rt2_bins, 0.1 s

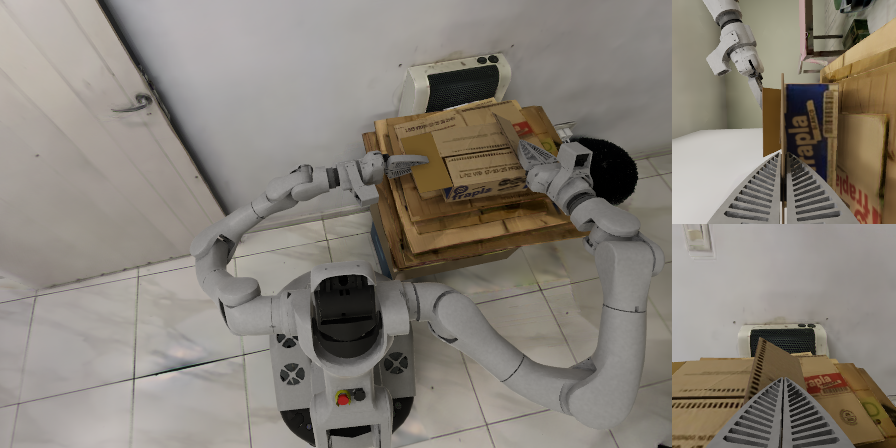R 372 -501 995, 93 5 -35, 5 -100 1, 0. L 383 -252 941, 11 -99 3, 2 -3 -100, 3. Camera -195 30 1735, 46 -3 -89, -8 -100 -1

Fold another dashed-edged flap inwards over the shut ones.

0 128 131 125 128 128 128 255 128 128 128 128 128 128 255
